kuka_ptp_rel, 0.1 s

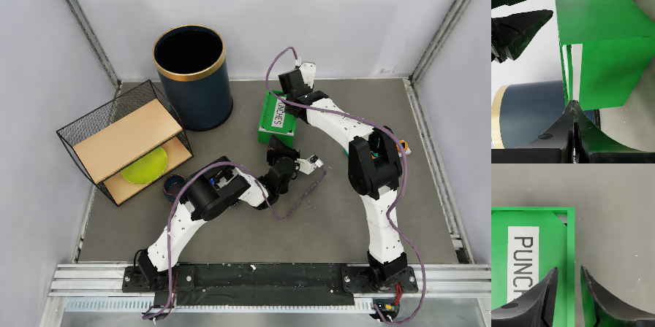R joints 27 127 105 -24 29 26, 537 -110 109, 76 -15 -64, -20 -98 0, 26. L joints -54 133 67 57 -43 84, 426 -35 80, 98 -18 -12, -12 2 -99, 0. Camera -157 31 965, 48 3 -87, 1 -100 -3

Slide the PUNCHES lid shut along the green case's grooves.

R: PTP_REL {A1 -0.01, A2 0.00, A3 -0.57, A4 0.59, A5 -0.01, A6 -0.01}
R: GRIP(26.4)
L: PTP_REL {A1 0.05, A2 0.01, A3 -0.08, A4 0.08, A5 0.04, A6 0.01}
